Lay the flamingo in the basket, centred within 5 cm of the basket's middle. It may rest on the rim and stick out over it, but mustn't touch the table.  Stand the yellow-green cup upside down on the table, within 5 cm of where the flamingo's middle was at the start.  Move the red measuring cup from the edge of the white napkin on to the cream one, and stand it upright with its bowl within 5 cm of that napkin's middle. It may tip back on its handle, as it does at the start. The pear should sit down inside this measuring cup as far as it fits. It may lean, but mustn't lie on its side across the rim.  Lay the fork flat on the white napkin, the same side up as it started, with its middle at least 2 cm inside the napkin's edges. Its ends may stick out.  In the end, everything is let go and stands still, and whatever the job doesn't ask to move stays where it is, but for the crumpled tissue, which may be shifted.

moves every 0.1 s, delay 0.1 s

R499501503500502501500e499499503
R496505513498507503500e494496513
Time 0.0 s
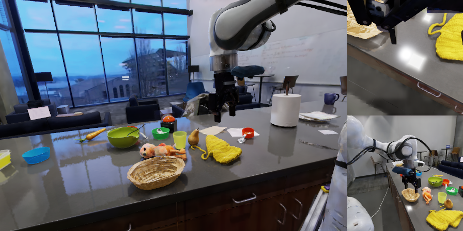C515 R546551399506600498424503435088e620463311

R493511530496515506500e488491528
R491520551494524509500e479487547
R493531573493533510500e468485565
R500543593493542508500e458487580
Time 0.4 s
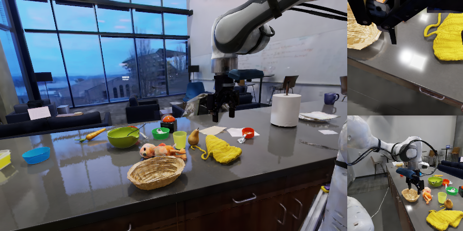C515 R546554406499600495416496446088e618462317

R515555610494549505500e448492591
R535564623497555500500e440500595
R529549593498540498500e451503572
R546550596502542494500e448510570
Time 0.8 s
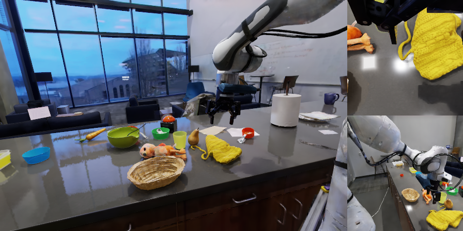C515 R553569435489599493401488491088e607459337

R563547600506545491500e447517567
R589544609512550487500e445524567
R575532584509537489500e456521551
R584523581512535486500e453525548
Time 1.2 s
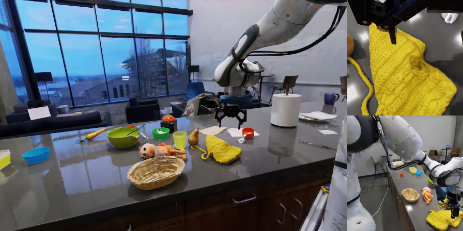C515 R572583461495600502406495533088e594462355

R582511576515532485500e454527543
R584501574517531484500e455529539
R576494564516526485500e460528533
R554492547512518488500e468523525
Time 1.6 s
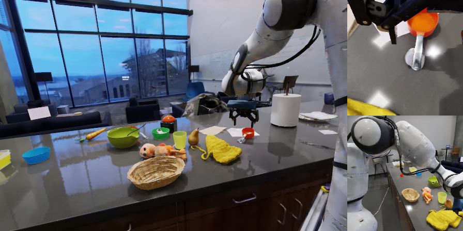C515 R598587481511598514421500561088e584468366

R528493531508511492500e477516515
R510495518505505495500
R501496511503503498500
R500496507502502499500
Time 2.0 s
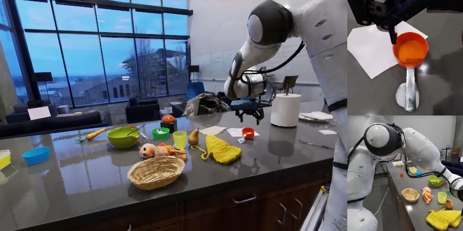C515 R609586489520596520428501570088e578473371

R501496506
R501496505
R500497504
R499498503
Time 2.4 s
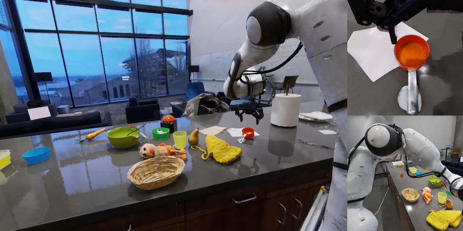C515 R609585490521596521429500571088e577473371

hold
hold
hold
hold
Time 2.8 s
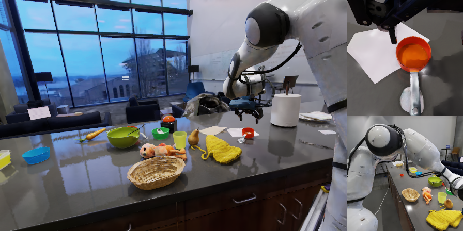C515 R608585491521595521430500571088e576474372

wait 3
R502511507
R503521515
R506533521500500500500
R508540524
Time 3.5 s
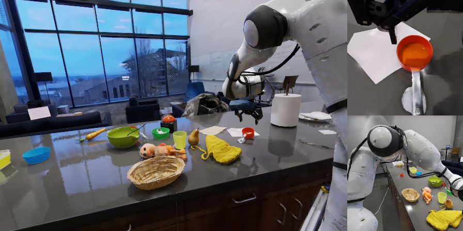C515 R608587492521596521431499572088e576475373

R510540523
R508531518
R506525515
R504520512
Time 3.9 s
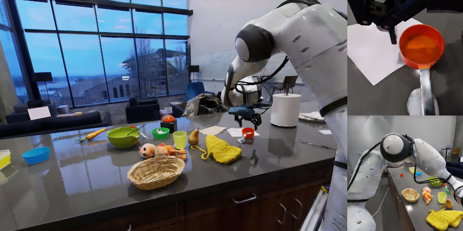C515 R611598497523595520432501573088e573482381

R503517509
R503516508
R503514507
R502513506
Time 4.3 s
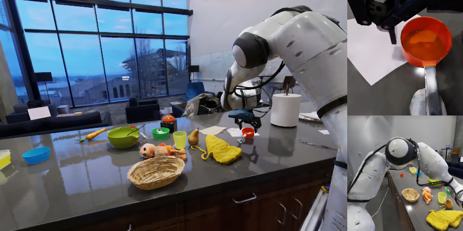C515 R612602499523595520432501573088e572485384

R502512506
R502512506
R502512505
R501509505
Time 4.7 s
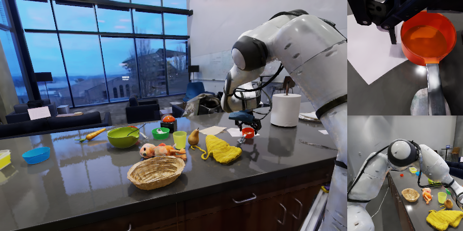C515 R612605500523595520432501573088e572487386

R500506504
R500504504500498501460
R499503503500498501460
R499503503500498501460
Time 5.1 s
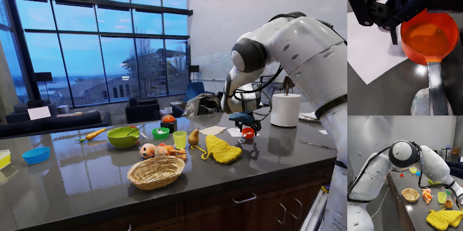C515 R613606500523595520432501573081e572488387

R499503502500498501460
R500503502500498501460
R500503501500499501460
R500503500500499501460
